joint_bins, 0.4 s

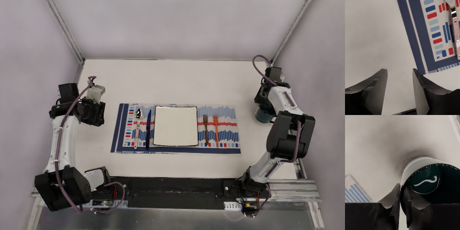R joints -11 99 72 -35 11 16, 383 -408 92, 43 -29 -85, -51 -86 4, 6. L joints 14 66 57 -48 16 28, 253 338 151, 50 -19 -85, -32 -95 2, 36. Camera -168 5 942, 49 1 -87, 2 -100 0

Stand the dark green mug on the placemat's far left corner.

150 126 126 130 117 113 0 103 145 141 129 136 140 107
